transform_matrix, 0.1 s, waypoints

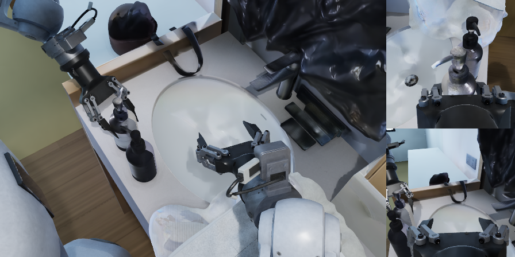R 445 -48 209, 27 84 -47, 95 -30 1, 89. L 319 137 86, 17 -69 -71, -97 -24 0, 60. Camera 187 -329 821, 30 43 -85, 83 -56 0
right matrix: 0.139 0.953 0.270 0.445 0.454 -0.304 0.837 -0.048 0.880 0.007 -0.475 0.209; gripper: 0.089
left matrix: 0.169 -0.970 0.172 0.319 -0.686 -0.242 -0.687 0.137 0.708 -0.002 -0.706 0.086; gripper: 0.060

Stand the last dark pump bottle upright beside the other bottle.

right matrix: 0.140 0.953 0.270 0.445 0.455 -0.304 0.837 -0.047 0.880 0.006 -0.476 0.209; gripper: 0.090
left matrix: 0.173 -0.970 0.172 0.317 -0.685 -0.243 -0.687 0.137 0.708 0.001 -0.706 0.082; gripper: 0.019
